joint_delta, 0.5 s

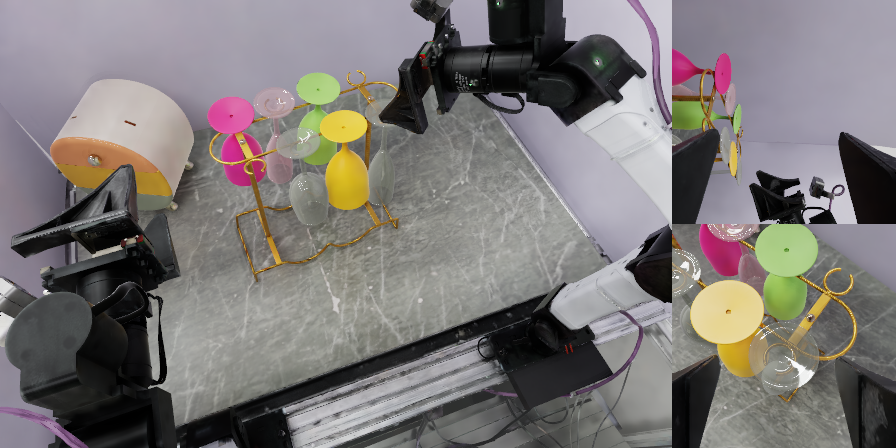R joints 25 84 104 -45 -14 -8, 347 -100 399, 69 60 -41, 66 -75 2, 90. L joints 0 35 65 -31 -1 -90, 227 273 450, 100 1 -1, 1 1 100, 91. Camera -85 147 833, 49 -16 -86, -32 -95 0

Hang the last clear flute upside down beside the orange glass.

R500499647310556500501 L500500500500500500501
